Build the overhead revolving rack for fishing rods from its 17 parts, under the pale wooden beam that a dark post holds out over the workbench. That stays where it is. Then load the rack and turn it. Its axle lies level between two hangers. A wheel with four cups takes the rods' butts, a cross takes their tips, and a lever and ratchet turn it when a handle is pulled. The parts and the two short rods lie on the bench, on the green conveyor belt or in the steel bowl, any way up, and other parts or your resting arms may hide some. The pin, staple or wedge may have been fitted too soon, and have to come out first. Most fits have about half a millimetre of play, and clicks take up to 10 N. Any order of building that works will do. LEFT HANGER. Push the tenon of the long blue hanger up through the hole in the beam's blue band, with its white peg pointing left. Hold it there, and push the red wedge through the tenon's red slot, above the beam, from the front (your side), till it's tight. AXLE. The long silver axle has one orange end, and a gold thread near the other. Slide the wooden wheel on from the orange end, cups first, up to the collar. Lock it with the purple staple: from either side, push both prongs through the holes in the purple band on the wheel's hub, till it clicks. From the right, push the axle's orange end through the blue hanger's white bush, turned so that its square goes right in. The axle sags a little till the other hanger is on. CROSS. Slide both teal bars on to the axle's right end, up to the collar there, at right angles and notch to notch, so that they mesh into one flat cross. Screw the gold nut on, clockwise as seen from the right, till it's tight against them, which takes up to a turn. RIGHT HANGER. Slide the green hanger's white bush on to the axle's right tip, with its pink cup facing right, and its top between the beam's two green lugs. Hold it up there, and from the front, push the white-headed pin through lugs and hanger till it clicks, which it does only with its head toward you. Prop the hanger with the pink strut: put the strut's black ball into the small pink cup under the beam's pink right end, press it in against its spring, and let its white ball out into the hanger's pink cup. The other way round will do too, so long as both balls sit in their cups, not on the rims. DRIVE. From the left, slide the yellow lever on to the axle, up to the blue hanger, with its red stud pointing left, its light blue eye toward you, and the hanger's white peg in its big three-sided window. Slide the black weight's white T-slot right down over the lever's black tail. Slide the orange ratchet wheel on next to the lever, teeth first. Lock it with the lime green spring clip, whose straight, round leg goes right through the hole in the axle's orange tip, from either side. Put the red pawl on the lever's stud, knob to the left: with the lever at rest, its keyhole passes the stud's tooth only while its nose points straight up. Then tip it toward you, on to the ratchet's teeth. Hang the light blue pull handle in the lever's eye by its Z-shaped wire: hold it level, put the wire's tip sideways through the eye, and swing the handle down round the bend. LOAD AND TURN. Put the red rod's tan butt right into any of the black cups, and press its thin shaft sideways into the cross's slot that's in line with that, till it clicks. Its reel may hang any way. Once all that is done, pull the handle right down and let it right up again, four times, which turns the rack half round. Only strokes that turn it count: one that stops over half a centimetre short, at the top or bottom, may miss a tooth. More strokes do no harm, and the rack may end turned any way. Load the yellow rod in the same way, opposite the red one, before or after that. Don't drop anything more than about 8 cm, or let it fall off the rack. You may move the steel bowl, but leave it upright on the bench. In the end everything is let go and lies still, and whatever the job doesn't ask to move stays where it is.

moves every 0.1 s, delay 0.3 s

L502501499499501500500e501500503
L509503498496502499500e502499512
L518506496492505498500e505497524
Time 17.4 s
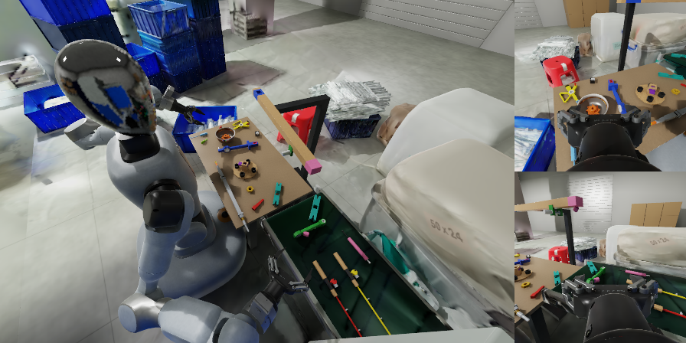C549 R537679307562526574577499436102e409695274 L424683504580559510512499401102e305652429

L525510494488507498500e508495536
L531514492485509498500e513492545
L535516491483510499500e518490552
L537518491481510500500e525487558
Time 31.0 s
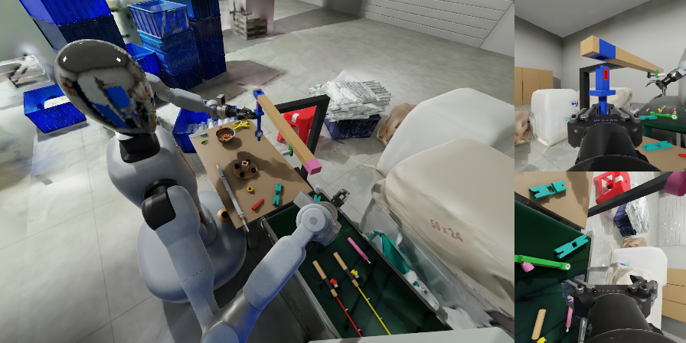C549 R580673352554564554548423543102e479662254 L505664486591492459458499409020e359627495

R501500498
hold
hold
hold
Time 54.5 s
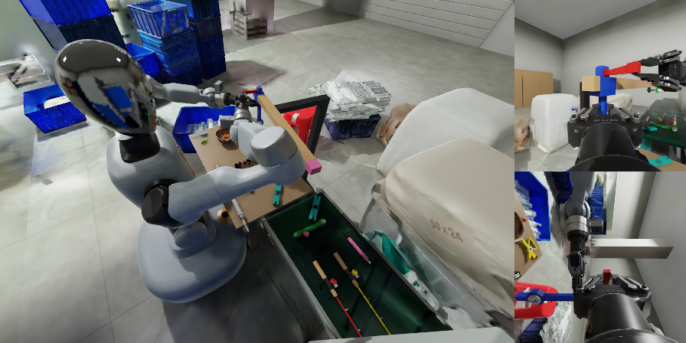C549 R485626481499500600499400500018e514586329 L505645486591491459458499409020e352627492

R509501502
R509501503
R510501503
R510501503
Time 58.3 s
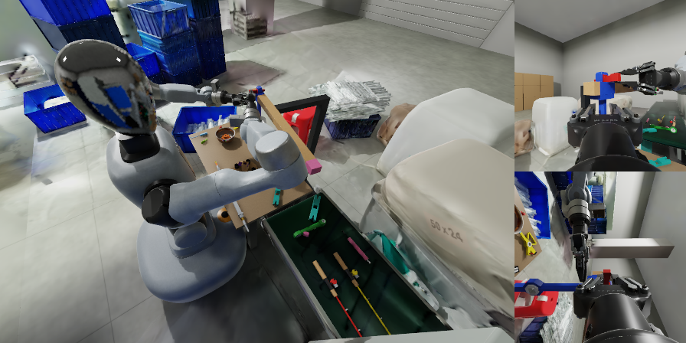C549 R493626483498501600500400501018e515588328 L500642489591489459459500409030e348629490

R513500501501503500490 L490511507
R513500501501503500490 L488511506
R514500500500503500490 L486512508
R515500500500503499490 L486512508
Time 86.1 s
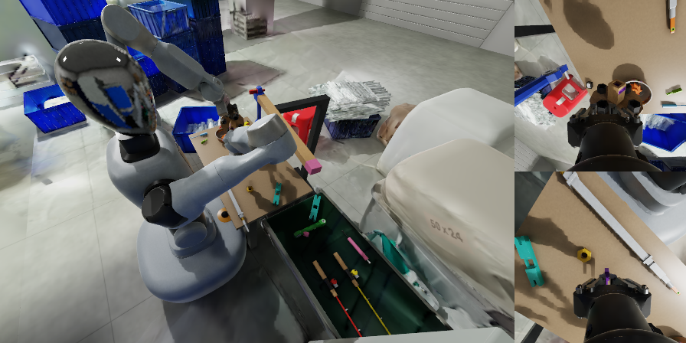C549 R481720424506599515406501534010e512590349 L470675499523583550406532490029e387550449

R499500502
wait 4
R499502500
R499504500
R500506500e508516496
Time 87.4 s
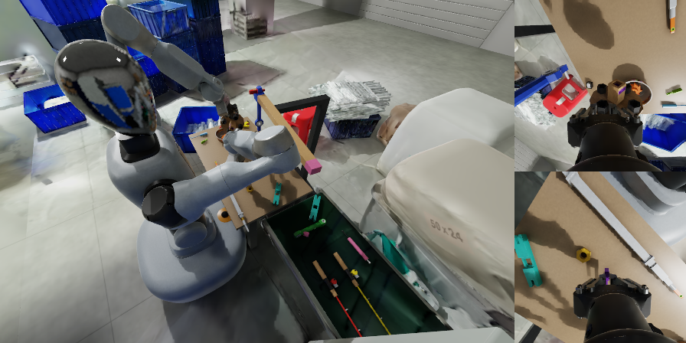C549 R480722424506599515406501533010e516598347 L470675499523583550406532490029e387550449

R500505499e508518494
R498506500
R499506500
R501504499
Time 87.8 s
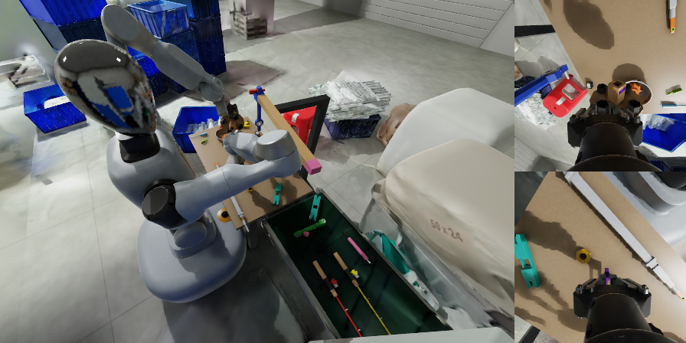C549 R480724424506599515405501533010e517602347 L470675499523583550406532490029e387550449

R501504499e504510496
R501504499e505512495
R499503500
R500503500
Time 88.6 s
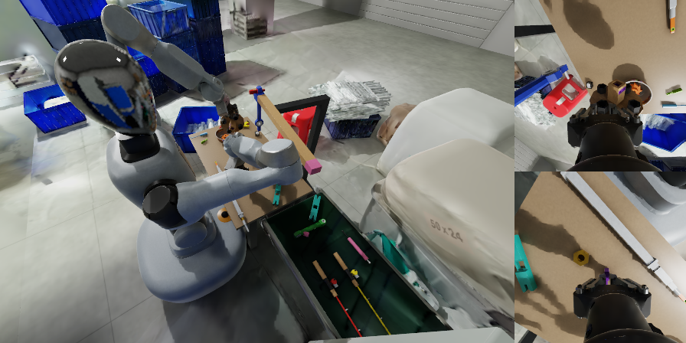C549 R480727424506599515406500533010e520609346 L470675499523583550406532490029e387550449

hold
hold
hold
hold
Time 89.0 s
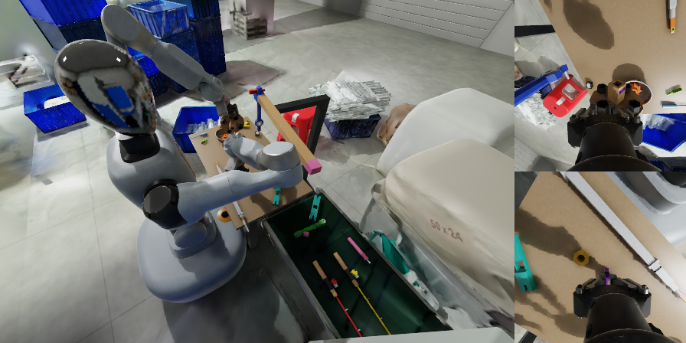C549 R480728424506599515406500533010e520611345 L470675499523583550406532490029e387550449

R500500499500500500517
R500500499500500500517
R500500500500500500514
hold
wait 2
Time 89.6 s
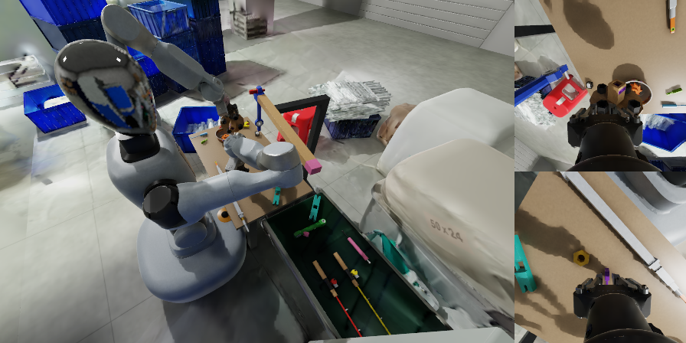C549 R480728424506599515406500533023e520611345 L470675499523583550406532490029e387550449

hold
R500495500
R500491500
R500487501
R501487501
R501475501500500500514
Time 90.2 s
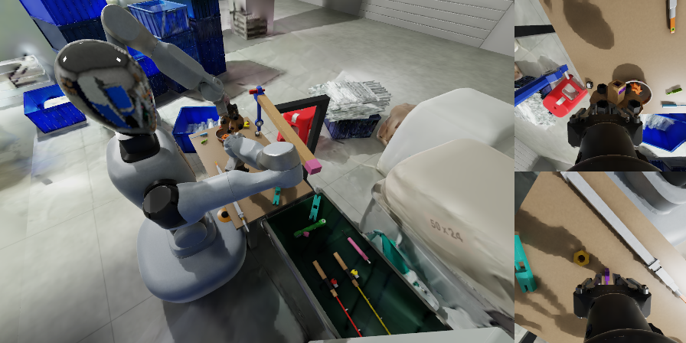C549 R480727424506599515406500533025e520610345 L470675499523583550406532490029e387550449

R501464501500500500514
R502473503501500499510
R502490502
hold
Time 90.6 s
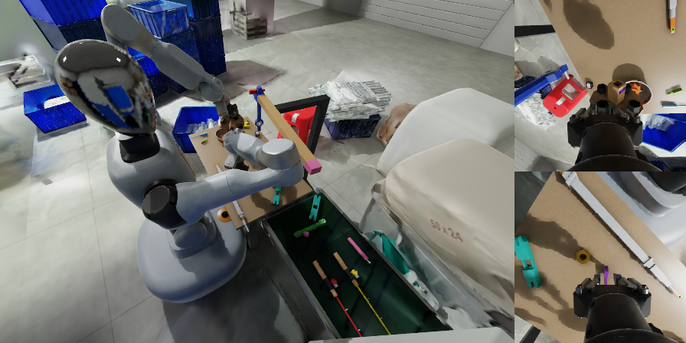C549 R480720423505599514406500533033e520606343 L470675499523583550406532490029e387550449

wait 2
R497500498500507504500
R496500496500513508500
R497500495500515509500
R497501495500516509500
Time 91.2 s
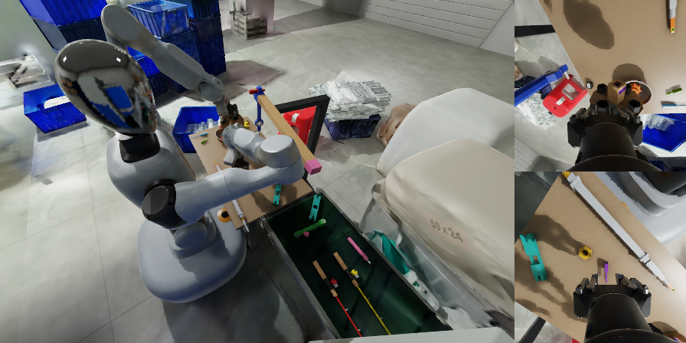C549 R480715424505599515406500535039e519603342 L470675499523583550406532490029e387550449

R496501496500517509500
R496501496499517509500
R496501495499516509500
R497501496500516509500
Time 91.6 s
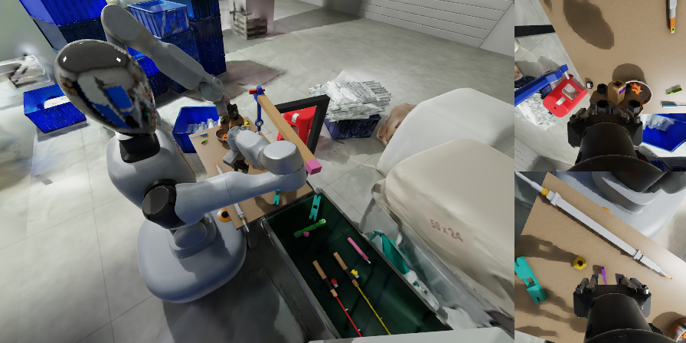C549 R478715422496599514417488554039e521605337 L470675499523583550406532490029e387550449

R496501495500517509500
R495501495500517509500
R494500495500516509500
R494500495500516510500
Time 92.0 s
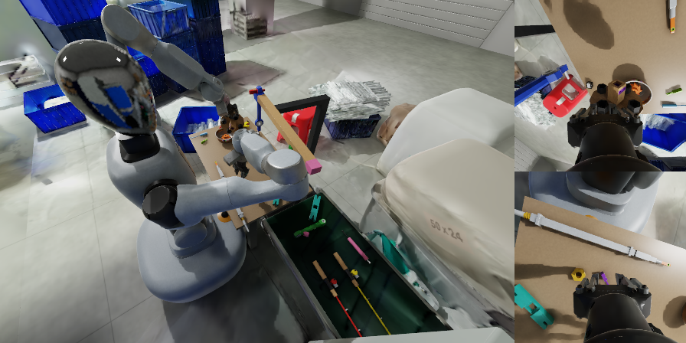C549 R476716420487598515435480573039e522608331 L470675499523583550406532490029e387550449

R494501496500516510500
R495501495500516509500
R494501495500516509500
R494501495500516510500
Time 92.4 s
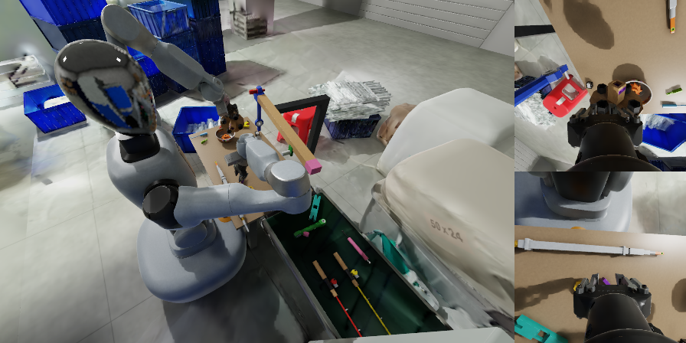C549 R474716417478596519457473586039e523611324 L470675499523583550406532490029e387550449

R494501495499516510500
R494501495499517509500e499507481
R494500495500516509500
R494501493500516509500
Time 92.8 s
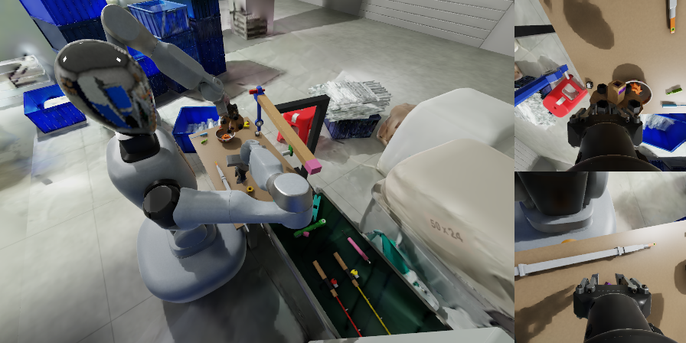C549 R472716415471592525483469594039e524616316 L470675499523583550406532490029e387550449

R495502494500517510500
R494502494500516510500
R495502494499516509500
R494501494499516509500
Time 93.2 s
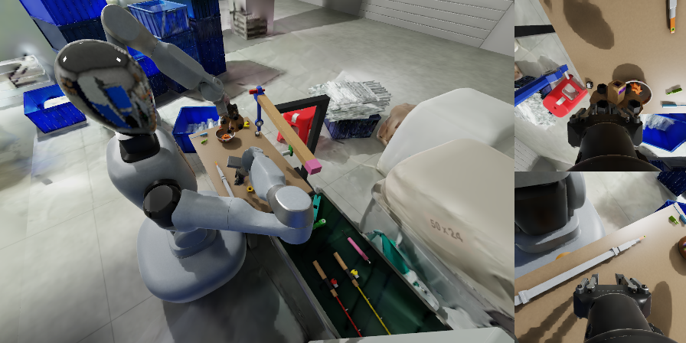C549 R470716414466588532510469595039e523619308 L470675499523583550406532490029e387550449

R494500495500516510500
R494501495500516510500
R494501495500516509500e494502481
R494501494500516509500e494499483
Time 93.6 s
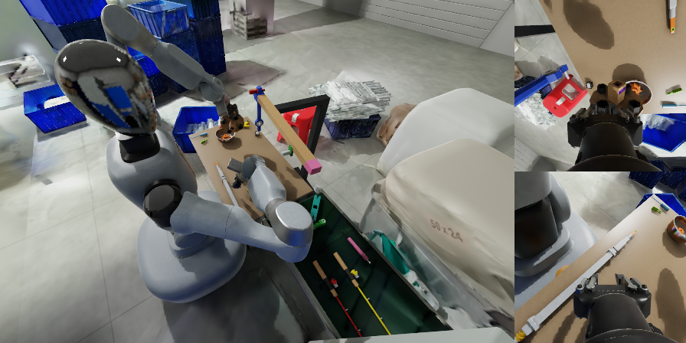C549 R468717412463584540536473589039e522624299 L470675499523583550406532490029e387550449

R495502492499516509500
R496502493499517509500
R494502493499516509500
R494501494499515509500e494497486
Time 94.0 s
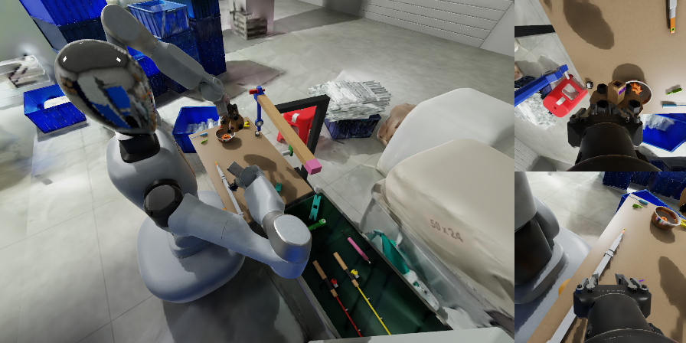C549 R466717410462579549559480578039e519626291 L470675499523583550406532490029e387550449

R496500497500509506500e498490496
R497501495500508504500
R498500496500512506500
R496501495499510506500
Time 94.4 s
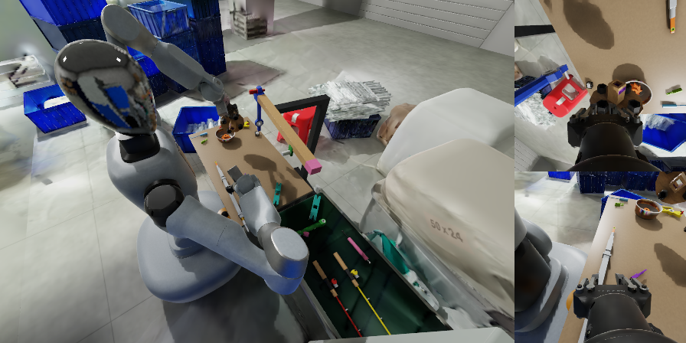C549 R464717408464575556577489563039e516628284 L470675499523583550406532490029e387550449

R496502495499510506500e497495495
R496501496500512507500e497493495
R497501496499507504500
R499501498
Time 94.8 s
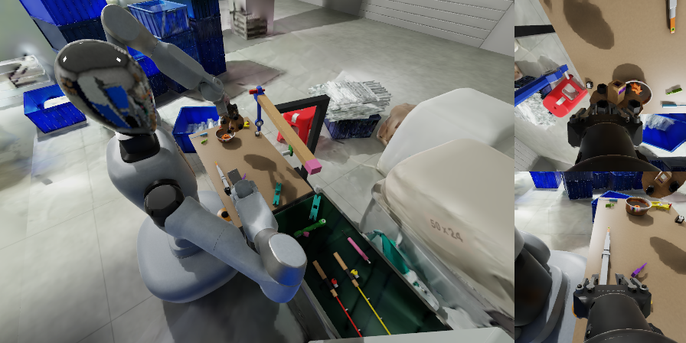C549 R464717407467572561586496551039e514628280 L470675499523583550406532490029e387550449

hold
hold
hold
R499507503
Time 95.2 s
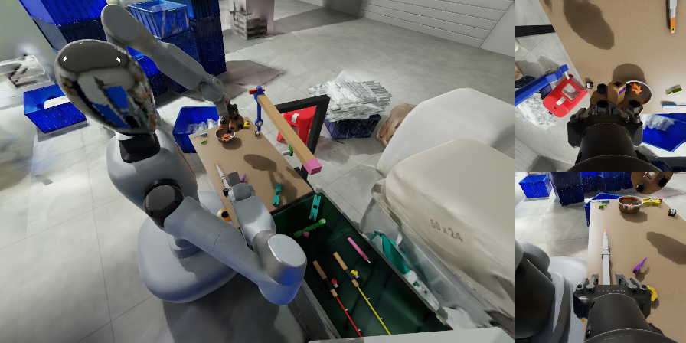C549 R463717406469571563590501544039e514627280 L470675499523583550406532490029e387550449

R498514505
R495519505
R495520506e511500523
R496515504e510494521
R499510501
R501507501
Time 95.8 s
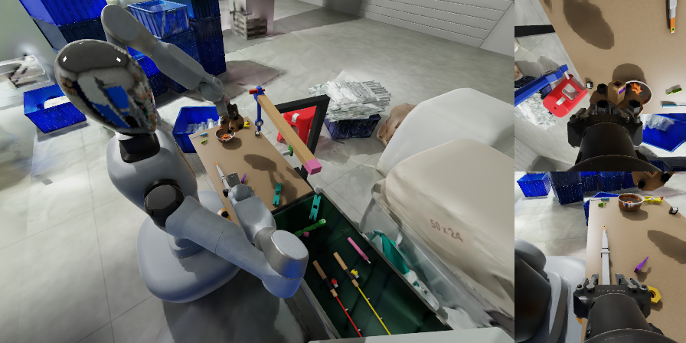C549 R462721407469571563590500544039e515629283 L470675499523583550406532490029e387550449

R499506502
R498507502e505494513
R498506502e506492515
R501505500
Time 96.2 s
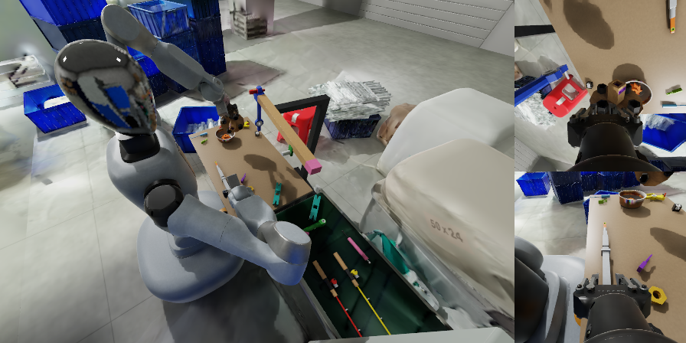C549 R461726409469571563590500544039e518628289 L470675499523583550406532490029e387550449

R501502500
R501501500500500500461
R500500500500500500461
R500500501500500500473
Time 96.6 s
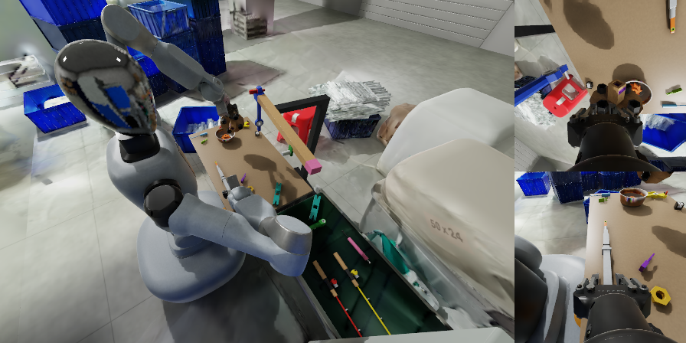C549 R461728409469571563590500544039e520626293 L470675499523583550406532490029e387550449

R500500501500500500482
R500500500500500500482
R500500500500500500482
R500497500
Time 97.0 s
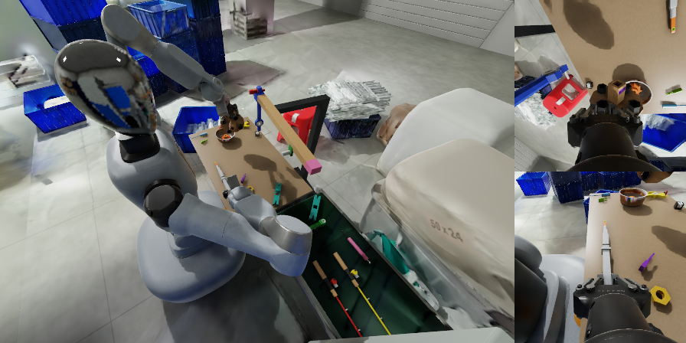C549 R461728409469571563590500544018e520626293 L470675499523583550406532490029e387550449

R500494500
R500491500
R500490501
R500476501
R500463500e493477488
R500454502e491473485
R501455502
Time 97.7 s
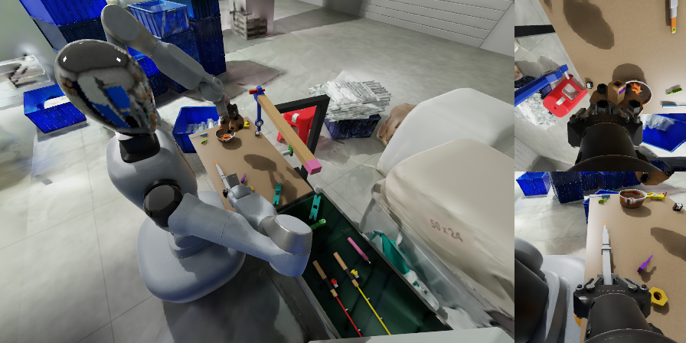C549 R461725409469572562590501544018e519624292 L470675499523583550406532490029e387550449

R501471503
R501488503
R500498500
hold
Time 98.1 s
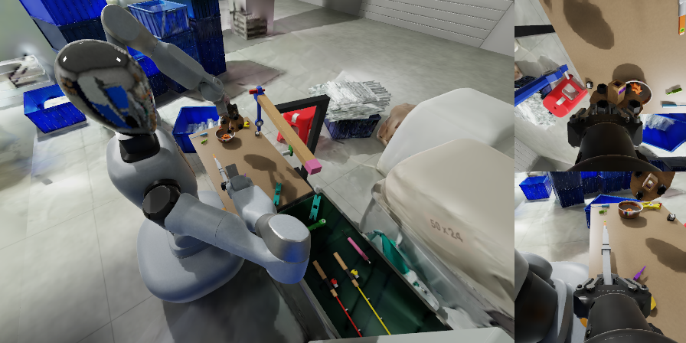C549 R461710409469571563590501544018e517616287 L470675499523583550406532490029e387550449

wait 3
R503491506499504505490
R507483513498508510490
R513479519498510511490
R513479519497510511490
R512478519497509512490
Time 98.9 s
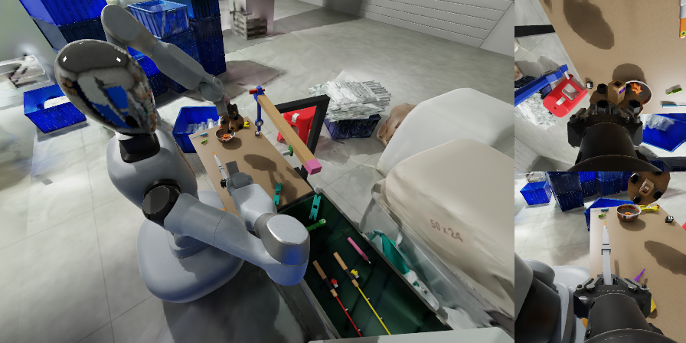C549 R461706411467570563591507540018e516614286 L470675499523583550406532490029e387550449

R512478520497509511490
R513478520497510511490e502486511
R512478520497509511490e501484512
R513481518497509510490
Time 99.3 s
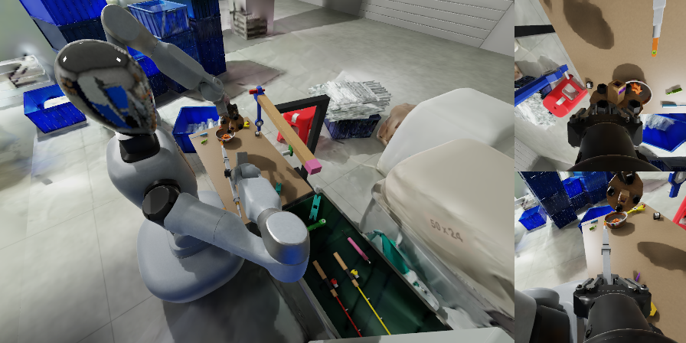C549 R464697417463567564593526526018e516613287 L470675499523583550406532490029e387550449

R512483516497508509490
R508490509499504504490
R505497504
Re500495503
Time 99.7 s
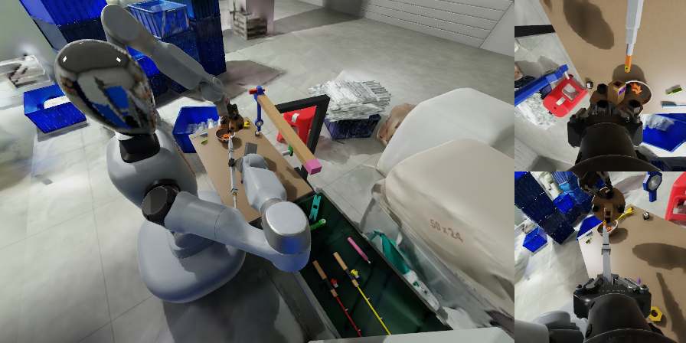C549 R468689424461564566590543512018e517609291 L470675499523583550406532490029e387550449

Re500495503
hold
hold
hold
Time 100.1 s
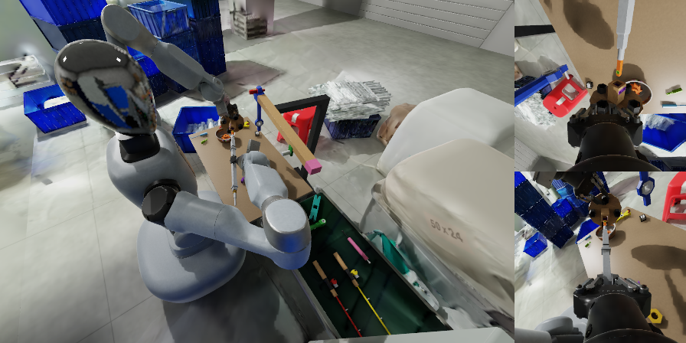C549 R470687426461563567589544510018e517608292 L470675499523583550406532490029e387550449

R499500505
R499500510
R500499512
R500499512
R499499521e505490526
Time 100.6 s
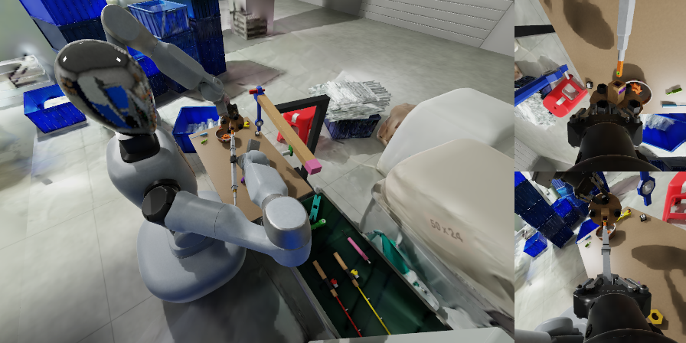C549 R469687427461563567589545510018e517607293 L470675499523583550406532490029e387550449

R498500530e506489536
R499501530
R500500526
R499499521
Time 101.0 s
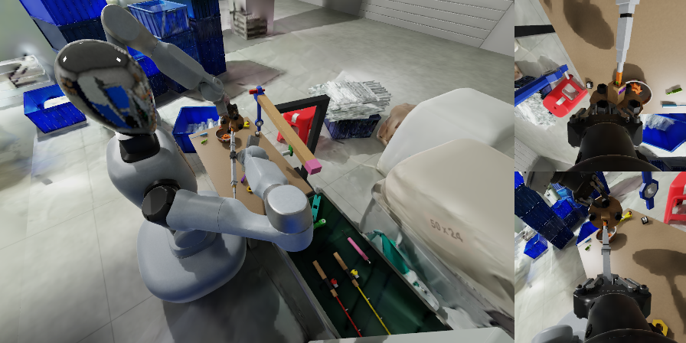C549 R468687434461563567589545510018e519605301 L470675499523583550406532490029e387550449

R500499512
R500500510
R500500511
R499500511
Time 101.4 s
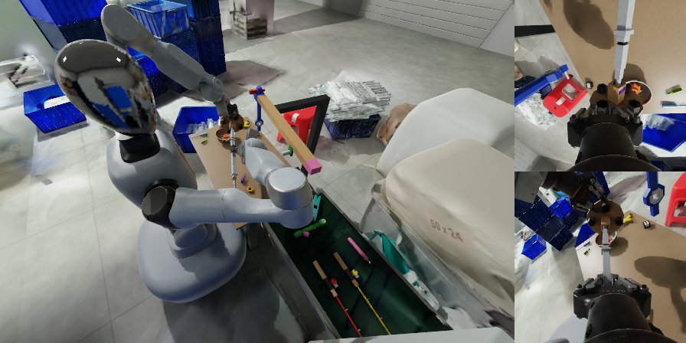C549 R468687443461563567589545510018e521603312 L470675499523583550406532490029e387550449

R500499509
R500500507
R501499507
R500500507
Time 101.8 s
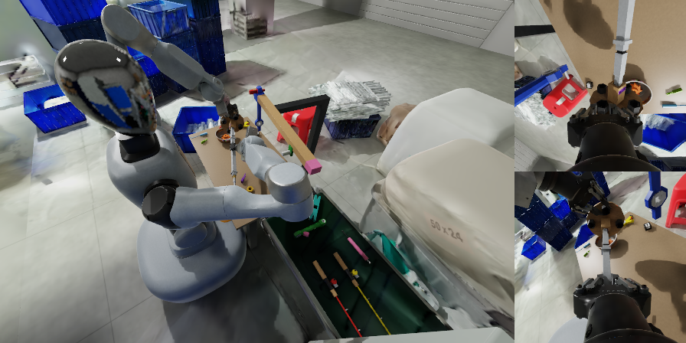C549 R467687447461563567589545510018e521603316 L470675499523583550406532490029e387550449

R500500507
R500500506
R501499504
hold
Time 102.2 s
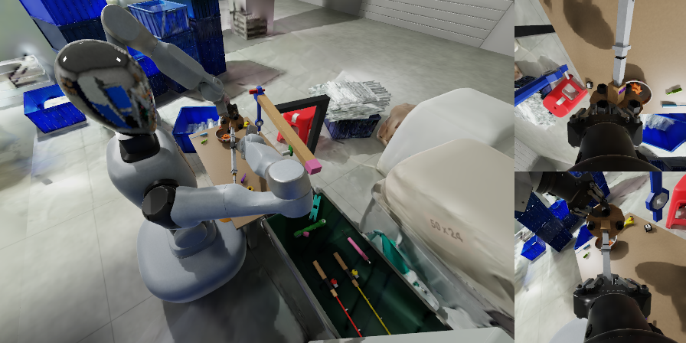C549 R467687449461563567589545510018e521603319 L470675499523583550406532490029e387550449

hold
hold
L500500498
L500499496
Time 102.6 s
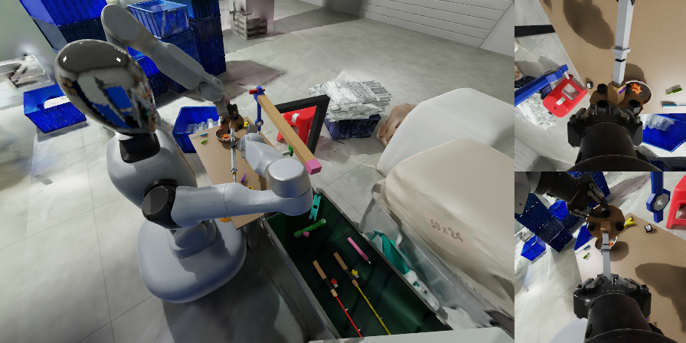C549 R467687451461563567589545510018e522603320 L470675499523583550406532490029e387550449

L500499495
L499500497
hold
hold
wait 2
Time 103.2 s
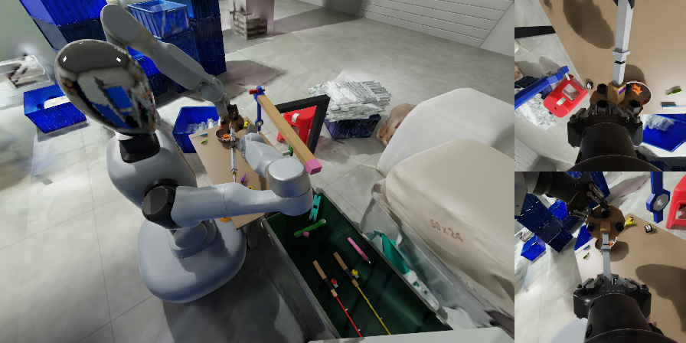C549 R467687451461563567589545510018e522603320 L471675498523583550406532490029e387550449

L500500499
L500500498
L500500497
L500500497
L501500497
L501500497e504498494
L501500497e504497494
L500500497
